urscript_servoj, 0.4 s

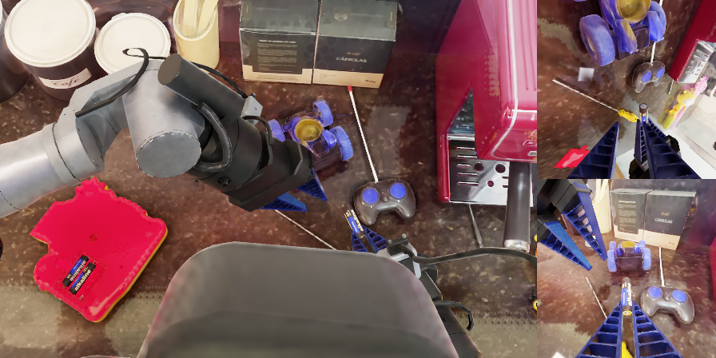R joints 26 -42 27 -140 10 22 -63, 305 -121 69, 83 44 -34, 47 -88 0, 13. L joints -58 44 -48 -105 84 65 10, 339 -52 95, 1 -62 -78, 31 -74 59, 32. Camera 61 -13 931, 34 2 -94, 7 -100 0
servoj([0.4611, -0.7291, 0.4759, -2.4519, 0.1686, 0.3869, -1.0934]) # right
rq_move(222) # right
servoj([-1.0130, 0.7632, -0.8328, -1.8247, 1.4646, 1.1360, 0.1832]) # left
rq_move(177) # left

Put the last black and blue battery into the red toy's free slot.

rq_move(255) # right
servoj([-0.9946, 0.7155, -0.8226, -1.8063, 1.4352, 1.1251, 0.1538]) # left
rq_move(176) # left
